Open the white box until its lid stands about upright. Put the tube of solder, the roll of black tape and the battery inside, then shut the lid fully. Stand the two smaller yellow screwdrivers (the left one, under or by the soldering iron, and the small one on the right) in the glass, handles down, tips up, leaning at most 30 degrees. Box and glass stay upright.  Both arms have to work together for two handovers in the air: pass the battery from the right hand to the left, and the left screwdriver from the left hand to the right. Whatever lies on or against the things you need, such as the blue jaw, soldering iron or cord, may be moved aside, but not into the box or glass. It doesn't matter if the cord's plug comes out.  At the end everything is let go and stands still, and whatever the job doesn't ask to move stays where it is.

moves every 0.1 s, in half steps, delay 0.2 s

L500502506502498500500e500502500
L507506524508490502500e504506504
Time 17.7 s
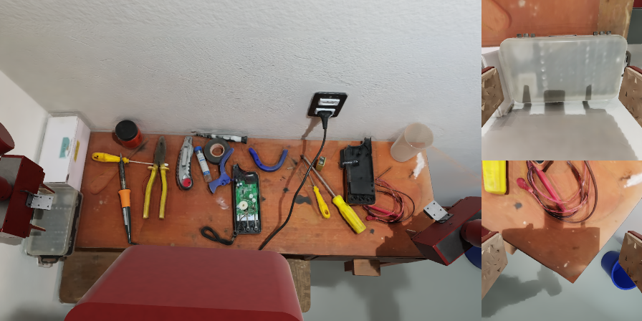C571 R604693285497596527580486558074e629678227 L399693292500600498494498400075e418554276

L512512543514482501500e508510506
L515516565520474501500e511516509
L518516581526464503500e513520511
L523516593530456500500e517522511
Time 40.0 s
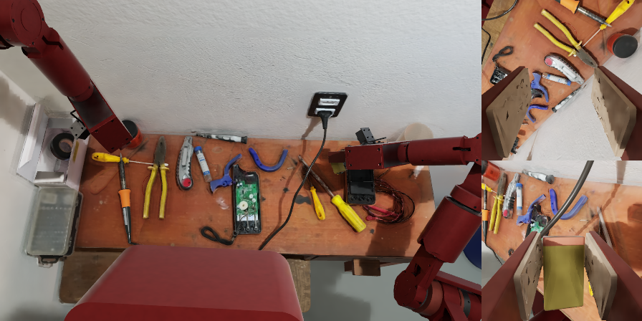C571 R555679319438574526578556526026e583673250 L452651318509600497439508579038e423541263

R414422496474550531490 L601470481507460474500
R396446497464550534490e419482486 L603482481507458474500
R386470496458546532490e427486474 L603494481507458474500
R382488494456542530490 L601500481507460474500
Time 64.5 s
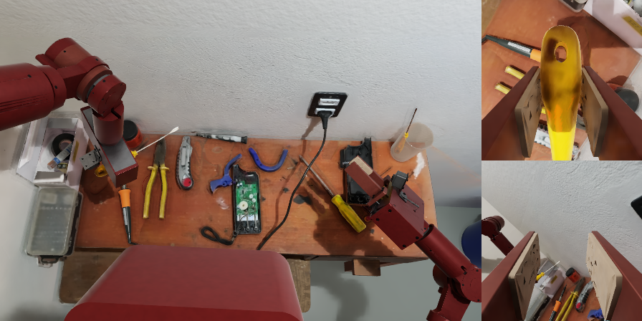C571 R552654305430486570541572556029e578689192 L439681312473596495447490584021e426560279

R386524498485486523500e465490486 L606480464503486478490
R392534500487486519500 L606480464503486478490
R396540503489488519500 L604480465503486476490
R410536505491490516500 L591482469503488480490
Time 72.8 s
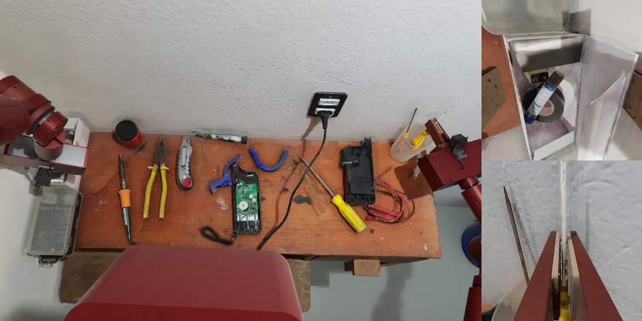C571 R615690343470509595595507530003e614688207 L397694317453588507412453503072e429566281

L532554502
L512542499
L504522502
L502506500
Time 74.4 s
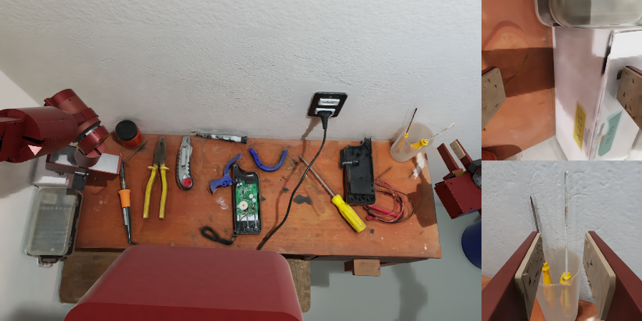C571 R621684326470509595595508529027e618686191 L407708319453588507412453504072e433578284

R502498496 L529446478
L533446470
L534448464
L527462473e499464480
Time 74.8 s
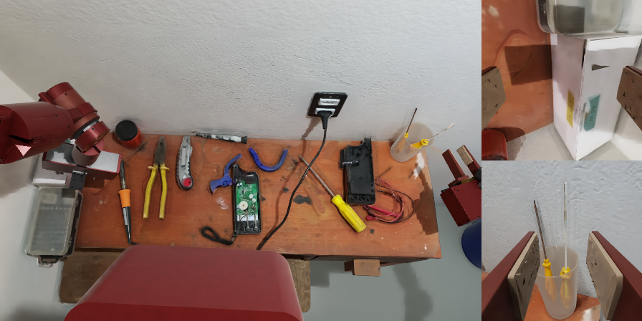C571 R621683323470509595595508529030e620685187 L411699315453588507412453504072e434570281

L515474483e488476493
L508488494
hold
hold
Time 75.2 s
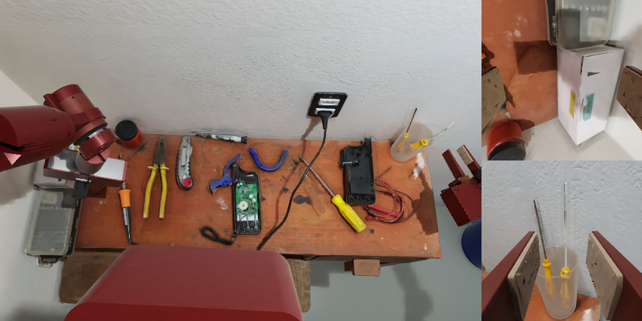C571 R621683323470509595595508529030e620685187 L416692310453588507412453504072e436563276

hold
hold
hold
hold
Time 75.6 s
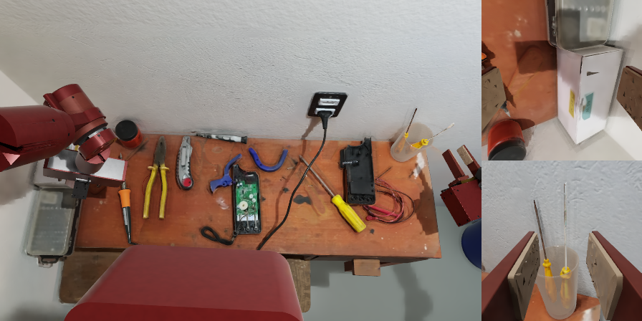C571 R621683323470509595595508529030e620685187 L416691310453588508412453504072e436563276

hold
hold
hold
hold
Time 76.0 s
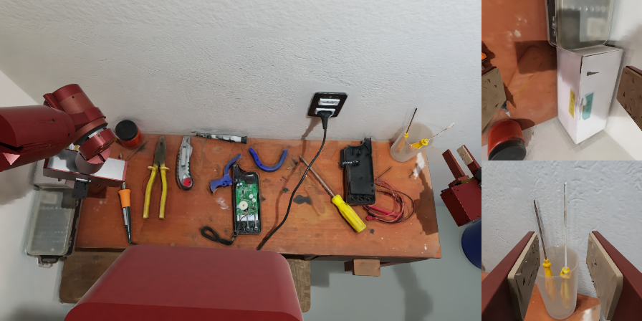C571 R621683323470509595595508529030e620685187 L416691310453588508412453504072e436563276

hold
hold
hold
hold
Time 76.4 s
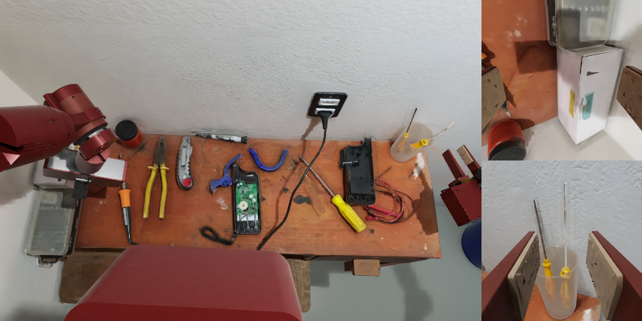C571 R621683323470509595595508529030e620685187 L416691310453588508412453504072e436563276

done
